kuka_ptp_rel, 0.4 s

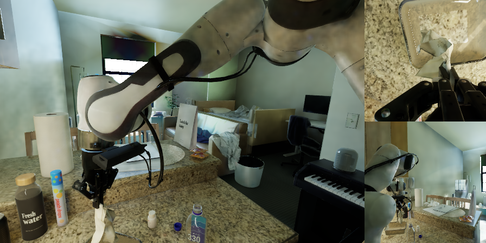R joints 14 33 31 -102 -20 132 19, 495 446 212, 0 4 -100, -58 81 4, 9. Camera -4 465 539, 85 -49 -19, -49 -87 3

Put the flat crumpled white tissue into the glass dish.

PTP_REL {A1 3.59, A2 0.09, A3 0.74, A4 -0.24, A5 -1.36, A6 -0.57, A7 1.77}
GRIP(0.3)
